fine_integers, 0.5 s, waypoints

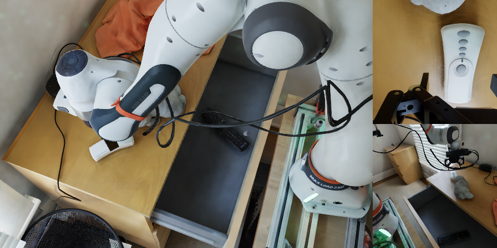R 590 81 62, -2 0 -100, -77 64 2, 83. Camera 226 430 1001, 15 -44 -89, -94 -33 0
58995,8080,6191,13188,-28250,-98,8262

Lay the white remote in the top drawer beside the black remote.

58436,8388,1442,12872,-28570,72,8252
